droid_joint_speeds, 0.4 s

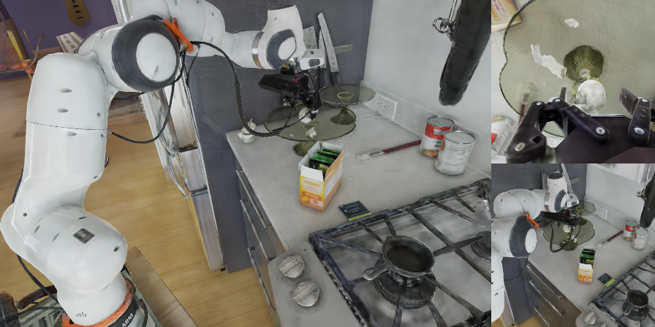R joints 19 28 -12 -85 3 127 9, 748 101 145, 23 -2 -97, 5 100 -1, 79. Camera 38 -491 576, 50 67 -55, 75 -65 -10

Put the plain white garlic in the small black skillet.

[-0.03, 0.00, 0.03, 0.00, -0.02, 0.00, 0.01, 0.54]
